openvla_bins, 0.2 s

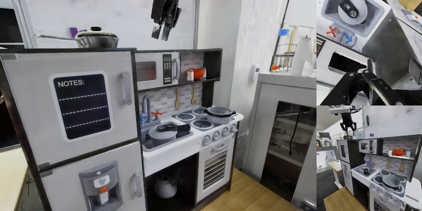R 7 -212 473, -29 86 43, -44 28 -85, 60. Camera 342, -4 -95 -30

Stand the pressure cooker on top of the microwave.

138 138 136 128 121 126 172
